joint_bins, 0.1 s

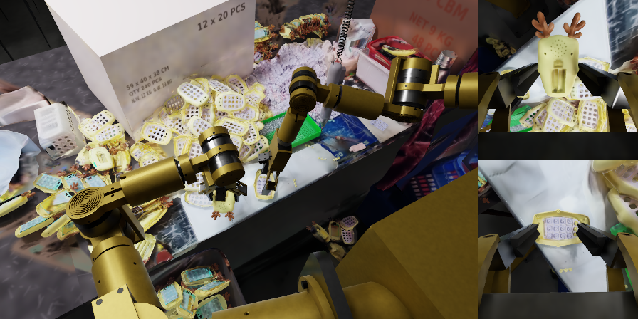R joints -29 102 47 -44 33 90 -8, 414 32 32, 8 16 -98, 88 -48 -1, 67. L joints 15 70 -7 -103 -67 92 113, 407 183 68, 16 -9 -98, 49 87 0, 66. Camera -33 356 927, 52 -26 -81, -46 -89 0

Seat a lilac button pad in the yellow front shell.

122 113 124 98 137 141 135 171 128 128 128 128 128 128 128 155
